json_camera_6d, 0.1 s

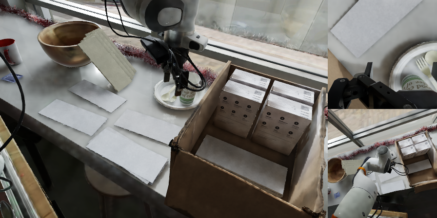R 28 -72 780, -9 78 62, -41 -60 69, 87. Camera 603, 2 -74 -68
{"arm": {"position": [0.028, -0.072, 0.780], "rotation": [-0.907, 0.195, -0.373, -0.411, -0.600, 0.686], "gripper": 0.087}}

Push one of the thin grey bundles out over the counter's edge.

{"arm": {"position": [0.001, -0.052, 0.763], "rotation": [-0.968, 0.109, -0.226, -0.243, -0.634, 0.734], "gripper": 0.088}}
